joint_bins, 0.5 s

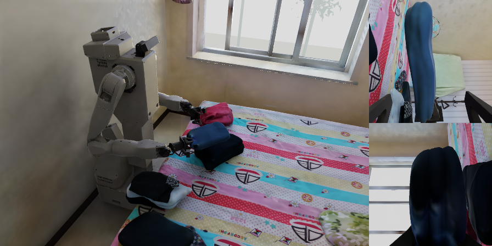R joints 21 -18 4 116 -106 -34 -3, 469 -108 266, 71 70 0, 0 0 -100, 22. L joints -29 18 2 -120 106 33 0, 433 153 270, 76 -65 1, -1 0 100, 80. Camera 889 -1452 1375, -28 78 -56, 94 34 0

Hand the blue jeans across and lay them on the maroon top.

118 128 138 123 129 129 125 0 130 132 123 131 128 126 130 227
